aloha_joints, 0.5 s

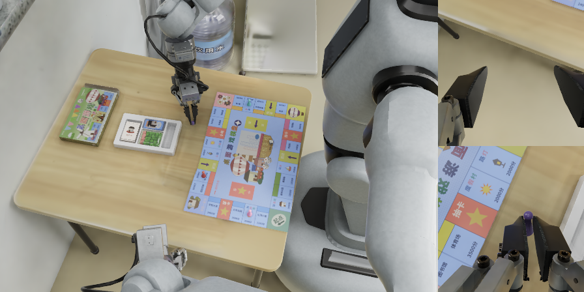R joints 16 55 -77 81 28 -6 -57, 429 -40 64, -20 44 -88, 91 41 0, 10. L joints -32 -3 86 -98 -37 10 54, 391 370 143, 17 -47 -87, -94 -34 0, 62. Camera 198 638 1101, 11 -50 -86, -98 -21 -1
[-0.564, -0.049, 1.495, -1.709, -0.647, 0.178, 0.939, 0.63, 0.276, 0.953, -1.342, 1.414, 0.494, -0.104, -0.987, 0.10]

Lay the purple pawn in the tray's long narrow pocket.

[-0.564, -0.049, 1.495, -1.709, -0.647, 0.178, 0.939, 0.62, 0.381, 1.228, -1.423, 1.300, 0.327, -0.190, -1.078, 0.04]
